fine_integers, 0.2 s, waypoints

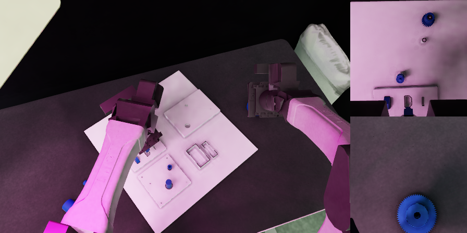R 442 -366 32, 55 -15 -82, -28 -96 -1, 50. L 422 0 71, 33 9 -94, 33 -94 2, 10. Camera 144 8 757, 45 -15 -88, -31 -95 0
44243,-36596,3196,28996,-4140,9019,5048,42247,32,7086,-30162,-5129,-5327,971

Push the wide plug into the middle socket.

44288,-37618,4350,28663,-4052,9793,5000,42508,-113,5185,-29902,-5217,-5260,0
